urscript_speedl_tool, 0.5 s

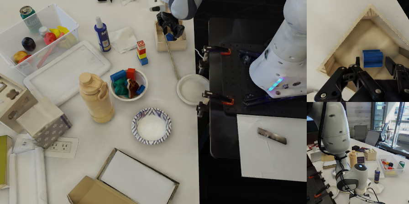R 78 883 797, 4 100 -2, 72 -5 -69, 55. Camera 921, 0 89 46, 100 0 0

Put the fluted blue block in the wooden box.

speedl(in_tool([-0.001, -0.002, -0.185, 0.00, 0.00, 0.01]), a=5)
rq_move(96)
